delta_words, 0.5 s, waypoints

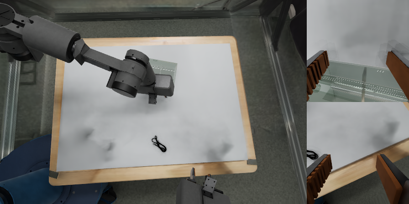R 174 586 -93, 20 81 54, 93 0 -36, 44. L 54 696 190, 25 97 -4, -96 25 16, 58. Camera 727, 5 97 22, 100 -5 0

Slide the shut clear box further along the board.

R right 4 up 5 near 13 cw 1 open 10 L right 10 up 1 away 25 ccw 5 tipright 2
